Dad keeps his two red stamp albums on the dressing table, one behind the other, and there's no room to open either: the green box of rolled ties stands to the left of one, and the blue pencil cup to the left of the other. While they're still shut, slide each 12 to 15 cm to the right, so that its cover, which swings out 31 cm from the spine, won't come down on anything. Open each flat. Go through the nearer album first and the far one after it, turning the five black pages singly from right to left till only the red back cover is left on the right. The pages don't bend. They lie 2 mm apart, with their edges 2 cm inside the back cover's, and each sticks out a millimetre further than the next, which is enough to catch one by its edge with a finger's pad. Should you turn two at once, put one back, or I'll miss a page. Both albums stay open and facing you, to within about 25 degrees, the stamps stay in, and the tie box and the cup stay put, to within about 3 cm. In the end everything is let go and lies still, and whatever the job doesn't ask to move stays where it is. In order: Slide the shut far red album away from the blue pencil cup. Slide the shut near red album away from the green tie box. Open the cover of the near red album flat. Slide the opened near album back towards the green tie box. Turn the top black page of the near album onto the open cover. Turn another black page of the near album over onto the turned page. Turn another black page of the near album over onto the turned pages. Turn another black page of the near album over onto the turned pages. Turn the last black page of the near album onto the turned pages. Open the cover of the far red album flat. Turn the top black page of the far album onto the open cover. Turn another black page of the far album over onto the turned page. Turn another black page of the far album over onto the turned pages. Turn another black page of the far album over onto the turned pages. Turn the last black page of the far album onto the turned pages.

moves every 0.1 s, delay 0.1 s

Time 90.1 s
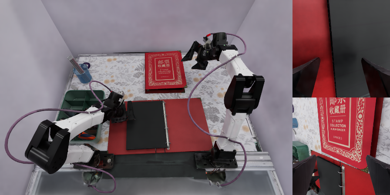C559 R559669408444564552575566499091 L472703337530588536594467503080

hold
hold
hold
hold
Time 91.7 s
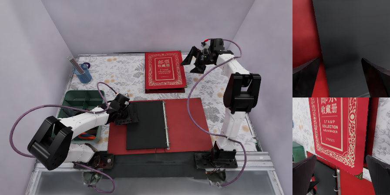C559 R559681410443564551575566499091 L478705335529590533595469503080

R496538505 L520490528505497498500
R497526504 L521490528505498497500
R498516502 L523488528505499496500
R498509500 L521488524505500495500
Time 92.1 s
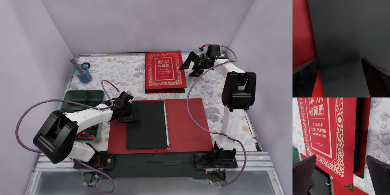C559 R559690411443564552575566499091 L481705338526590534596471505080

R498506498 L519488521505500495500
R498507497 L505489515504500495500
R497508496 L494489511503500495500
R498506496 L488474509503500492500
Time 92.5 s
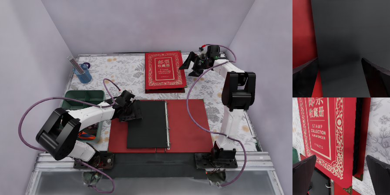C559 R559691412444563553575566500091 L482705340526590534596471505080

R498503498 L483460506503500490500
R498500499 L484442508505501488500
R498498500 L486432510507501487500
R499498500 L489425525512498485500
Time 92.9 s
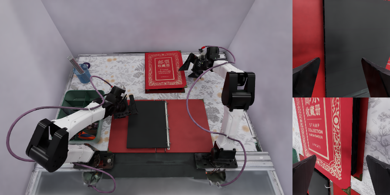C559 R559692411444564552575566499091 L476694343532586540592461508080

R499498500 L490421537517495484500
R500498500 L489427550519493483500
R500497500 L490431560520493483500
R500497500 L493438573519493481500
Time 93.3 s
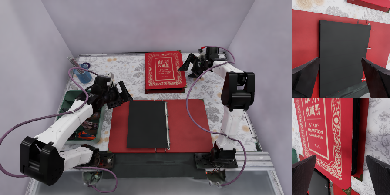C559 R559693411444564552575566499091 L471673353539573555584447510080

R500497500 L497441584519493480500
R500498500 L499446588518494480500
R500498500 L500446586519494480500
R500498500 L501449571518496483500
